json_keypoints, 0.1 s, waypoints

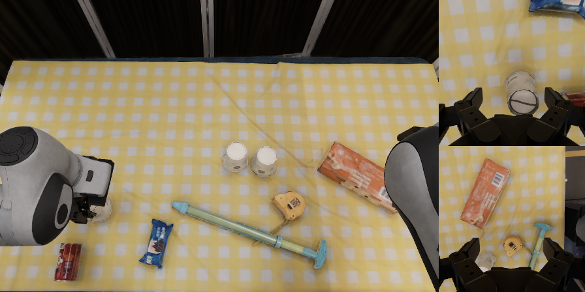R 333 -329 295, -1 0 -100, -100 3 1, 85. L 297 300 113, 0 -1 -100, -100 2 0, 85. Camera 150 -12 872, 37 3 -93, 8 -100 0
{"right": {"points": [333.7, -328.4, 414.8, 385.4, -330.0, 294.5, 280.6, -327.1, 295.1]}, "left": {"points": [297.3, 300.3, 233.4, 244.9, 300.6, 113.4, 349.6, 298.5, 113.4]}}

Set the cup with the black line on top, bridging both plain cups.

{"right": {"points": [333.3, -327.7, 414.7, 385.1, -329.3, 294.3, 280.2, -326.4, 295.0]}, "left": {"points": [289.4, 315.0, 233.8, 236.2, 316.4, 114.2, 340.9, 313.3, 113.4]}}
